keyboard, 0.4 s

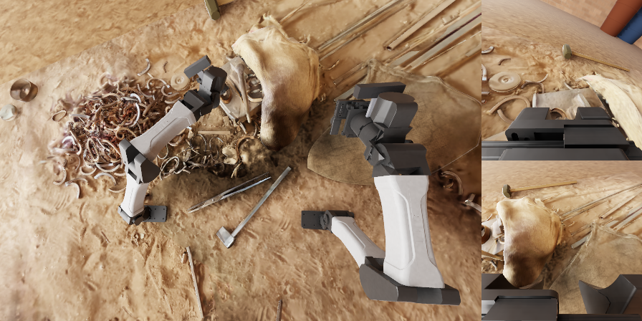R 261 584 205, 0 69 73, 100 -1 0, 74. L -160 697 430, -9 50 86, 92 -30 27, 11. Camera 794, -11 98 15, 99 11 0

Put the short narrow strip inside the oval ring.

L> a1 f9 x11
